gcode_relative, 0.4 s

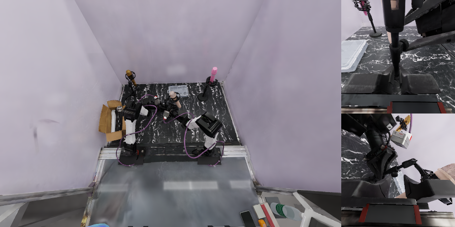R 352 19 157, 68 74 -1, 40 -36 84, 41. L 375 35 78, -1 -100 1, -100 1 -1, 13. Camera -197 -22 977, 50 2 -87, 1 -100 -2

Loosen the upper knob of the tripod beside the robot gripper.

T1 G91 G1 X-0.5 Y-0.3 Z0.0 A0.0 B0.0 C0.0 S40.8
T2 G91 G1 X0.0 Y0.0 Z0.0 A0.0 B0.0 C0.0 S0.0
